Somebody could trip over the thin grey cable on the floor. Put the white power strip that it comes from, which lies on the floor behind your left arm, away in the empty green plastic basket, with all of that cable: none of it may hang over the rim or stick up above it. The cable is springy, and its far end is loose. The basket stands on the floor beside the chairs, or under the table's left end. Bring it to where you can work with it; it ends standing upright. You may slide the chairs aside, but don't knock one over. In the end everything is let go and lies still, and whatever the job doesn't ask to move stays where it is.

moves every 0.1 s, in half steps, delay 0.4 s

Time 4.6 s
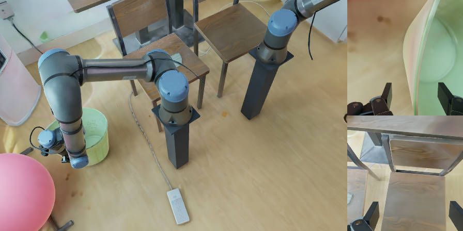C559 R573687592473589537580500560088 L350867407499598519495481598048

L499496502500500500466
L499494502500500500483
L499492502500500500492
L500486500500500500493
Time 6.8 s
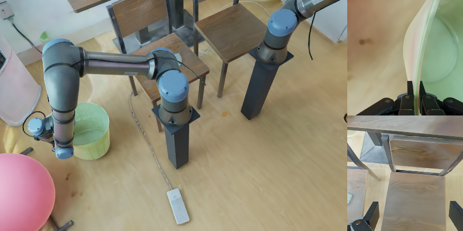C559 R573687592473589537580500560088 L338864423507599515543483589007

L465500611500574497493
L474498603500566497493
L481498588501556498493
L489498566503544497493
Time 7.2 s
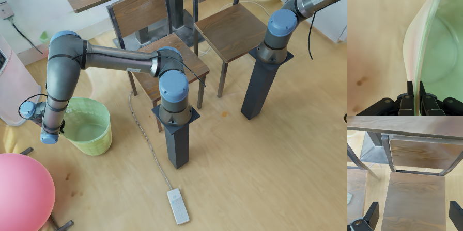C559 R573687592473589537580500560088 L328864444514599509582483555007

L495498540501526498493
L499500517498510499493
L502502504
hold
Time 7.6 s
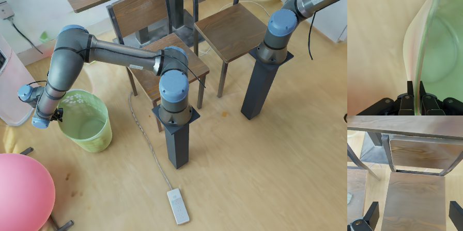C559 R573687592473589537580500560088 L324863460518598504596482520007

hold
hold
hold
hold
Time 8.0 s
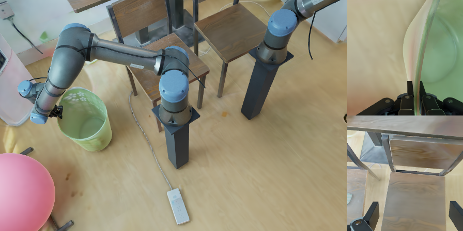C559 R573687592473589537580500560088 L323863462518598503597481516007

L502514501
L502526501501502498493
L500522500
L497512500
L498508499
L498508499500500500514
L498506499502500501506
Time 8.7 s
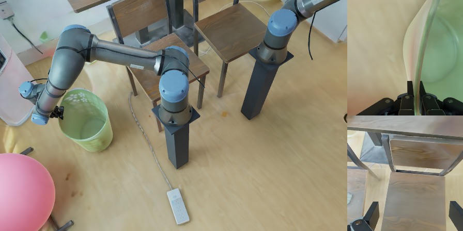C559 R573687592473589537580500560088 L324867463519598503597481515007

L496498499502500501537
L496496499500500500527
L494470498500500500540
L486444499500500500540
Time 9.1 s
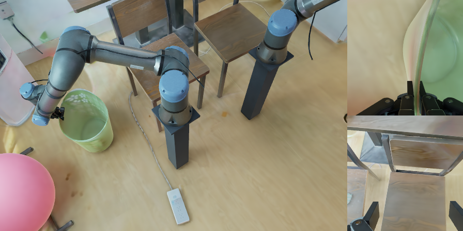C559 R573687592473589537580500560088 L324868463519598503597481515017

L492406491503500503540
L498386480503498503533
L530388460511498506520
L556408448515498507507
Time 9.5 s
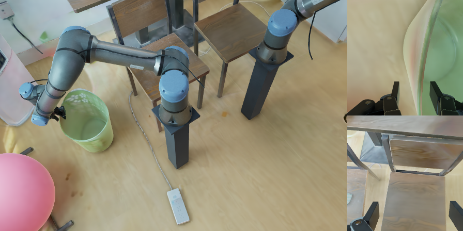C559 R573687592473589537580500560088 L323862462519598503597480515061

L578424437518498510500
L581428437518498510500
L583430437518498510500
L583432434519498508500
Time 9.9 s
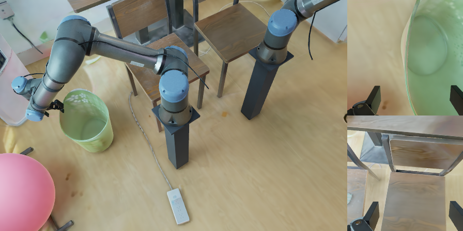C559 R573687592473589537580500560088 L330844455516598510597483515087

L575436440516498508500
L567444447515498507500
L538466469509500505500
L513484485
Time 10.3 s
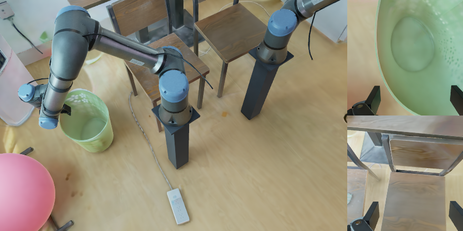C559 R573687592473589537580500560088 L346832443511597522598486515087

L496498499
L496498499
hold
hold
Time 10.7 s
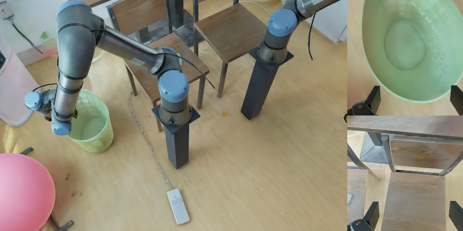C559 R573687592473589537580500560088 L353826438509596527598487514087

hold
L499502492
L501512467
L503528430499498502500
L508544390
L519558358497496503500
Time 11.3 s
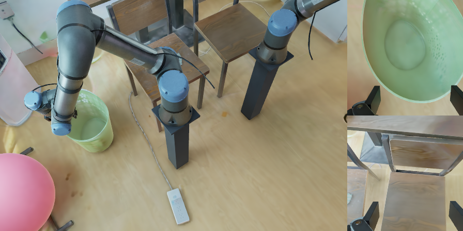C559 R573687592473589537580500560088 L352826437508596527598488514087

L535572329
L553582307497494503500
L577590294499494502500
L602596286499494502500
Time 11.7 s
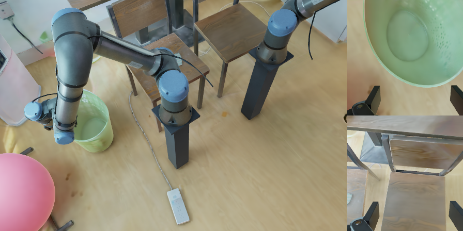C559 R573687592473589537580500560088 L354833420507596526598489515087

L633602286499494502500
L660606295499494502500
L684606312502494501500
L703608333502494501500
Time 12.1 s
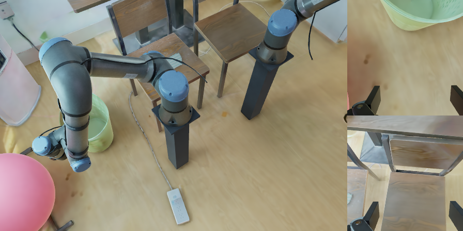C559 R573687592473589537580500560088 L369851378504597525598491519087

L718604361503494503500
L729602393503494503500
L731596424505494504500
L727592457505494504500
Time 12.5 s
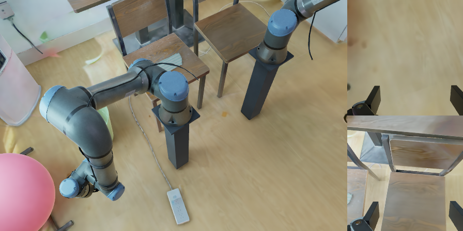C559 R573687592473589537580500560088 L403871343501597526597492523087

L717586485505494504500
L700578509505494504500
L682570528506494505500
L658562545505496507500
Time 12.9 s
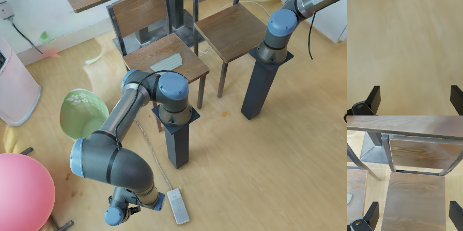C559 R573687592473589537580500560088 L440886330498596528596494527087

L634554554505496507500
L609546556503496505500
L589536553503496505500
L567528548
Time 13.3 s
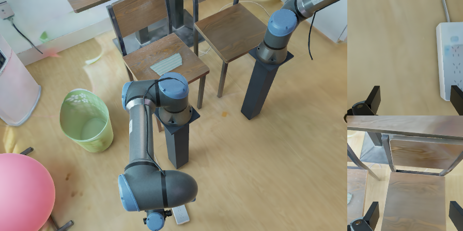C559 R573687592473589537580500560088 L475900333494595531595496530087

L546520538502498504500
L524512525
L511506512
L502502504
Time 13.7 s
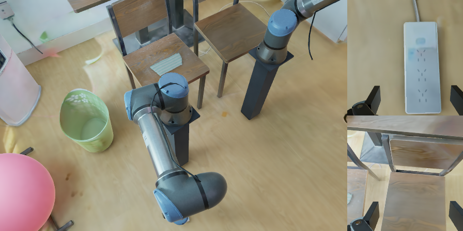C559 R573687592473589537580500560088 L494908343490594532595499532087

hold
hold
hold
L499512502
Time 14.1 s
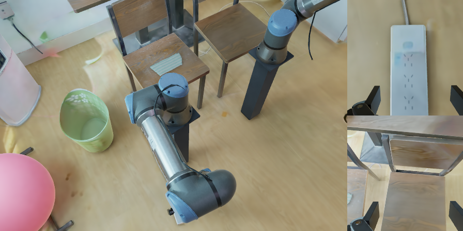C559 R573687592473589537580500560088 L496909345489594532595500533087

L497522500
L496532499
L494532498
L496524499
L496524499
L496526499
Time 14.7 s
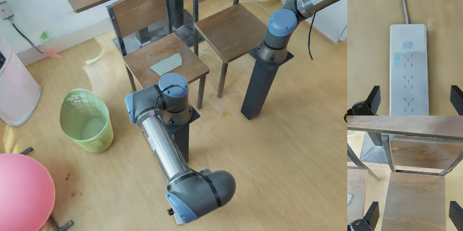C559 R573687592473589537580500560088 L495913345489594532595500533087

L496532499
L496532499
L496524499
L495524503
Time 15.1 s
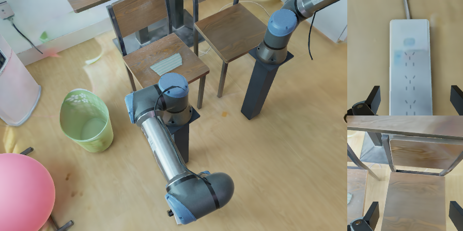C559 R573687592473589537580500560088 L495917345489594532595500533087

L496524507
L497532510
L497528510
L497530510
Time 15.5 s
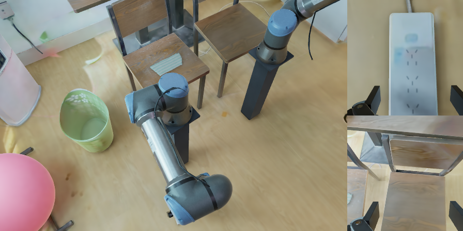C559 R573687592473589537580500560088 L494922345489594532595500533087

L497528510
L498528509
L498520506
L499514504
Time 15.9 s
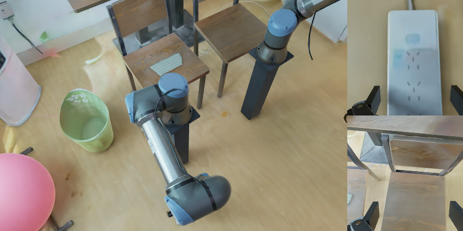C559 R573687592473589537580500560088 L494927347489594532595500533087

L499508504
L500506503
L500502500500500500460
L500500500500500500460
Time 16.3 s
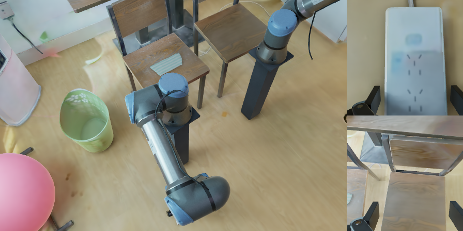C559 R573687592473589537580500560088 L493931348489594532595500533087

L500498500500500500460
L500496500500500500460
L498486499500500500460
L498476496500500500460
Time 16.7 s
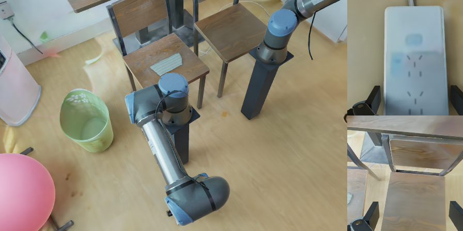C559 R573687592473589537580500560088 L493932348489594532595500533075

L496452492
L496436489
L491406485
L491390482
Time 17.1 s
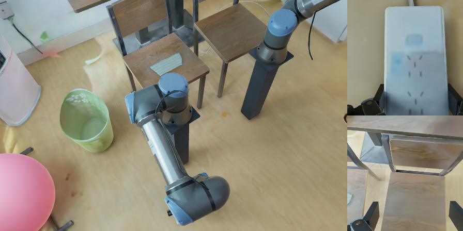C559 R573687592473589537580500560088 L493930348489594533595500533075

L488382483
L491388482
L493430489
L498470493
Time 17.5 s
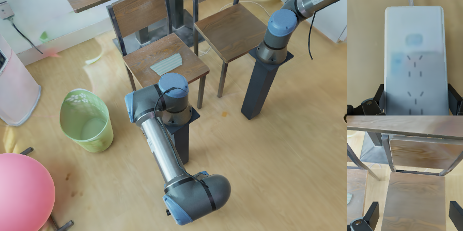C559 R573687592473589537580500560088 L491912346489594533595500533075

hold
hold
L491484498497504500490
L485468496496506502490
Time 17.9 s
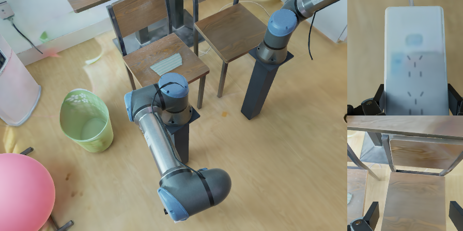C559 R573687592473589537580500560088 L490901344489594532595500533075

L476442491493512502490
L473428486492516504490
L463406482490522502490
L458394478487524503490
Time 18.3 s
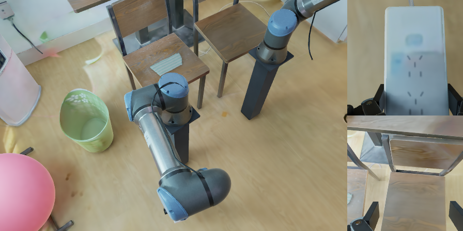C559 R573687592473589537580500560088 L489897344489594531595501530075

L452384476487524503490
L452382476486526504490
L451380478486526504490
L451380480487528503490
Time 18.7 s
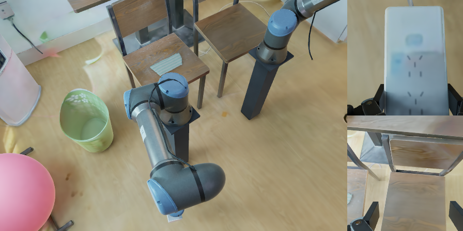C559 R573687592473589537580500560088 L483883342491596527598504519075

L450382482487526503490
L450382485487528503490
L449380489489528504490
L447380492489528504490
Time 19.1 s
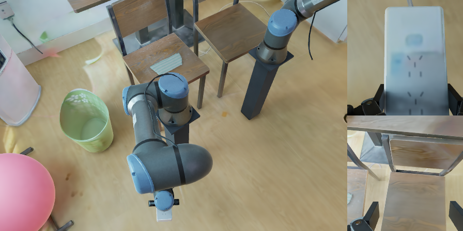C559 R573687592473589537580500560088 L474861338493598521600507502075

L446380497489528504490
L446382499489528504490
L445382501491528505490
L444382505491528505490
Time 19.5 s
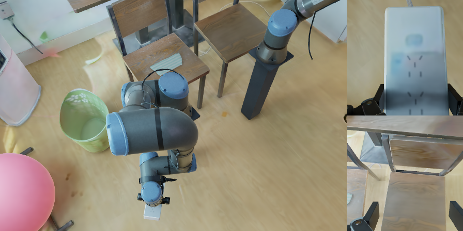C559 R573687592473589537580500560088 L465839336494599515598508484075

L443382510492528506490
L442384514493528505490
L442384517492528506490
L441384518492530506490
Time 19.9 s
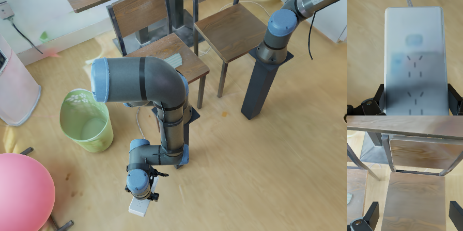C559 R573687592473589537580500560088 L454817336493599510593510466075

L441386521491530508490
L438386524494530508490
L439388530492528509490
L439388533494528511490
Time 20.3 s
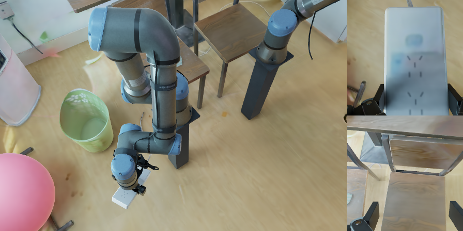C559 R573687592473589537580500560088 L442794340491599506584511447075

L440390538494528511490
L438390540494528511490
L437392544494528511490
L436394546494528513490
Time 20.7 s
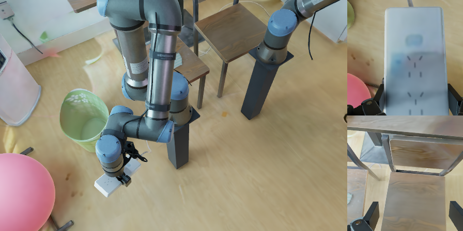C559 R573687592473589537580500560088 L433776345487599505574513434075

L437396551494528513490
L437398554494528513490
L437400557494528513490
L437400557494528513490
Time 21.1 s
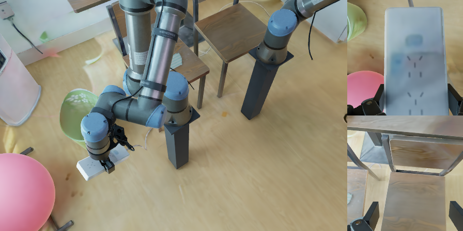C559 R573687592473589537580500560088 L420754354480598505557516420075

L437400560494528516490
L436400561493526515490
L436400561493526515490
L436400561493526515490
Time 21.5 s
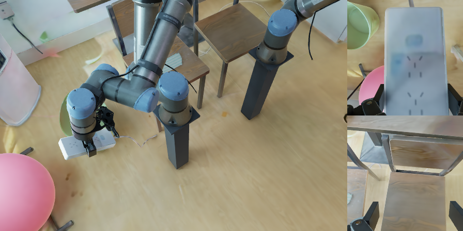C559 R573687592473589537580500560088 L408735365472596506541517410075

L439400561492526516490
L439402561492526516490
L438402563490526515490
L436400561492526516490
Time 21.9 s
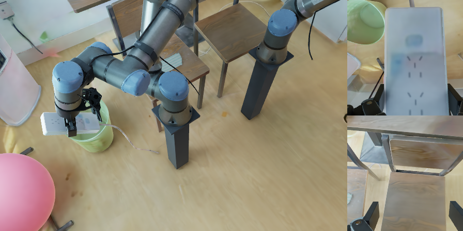C559 R573687592473589537580500560088 L397717376464593507524516404075

L436400561490526515490
L437400560489526517490
L439402564489526517490
L439402564489524517490
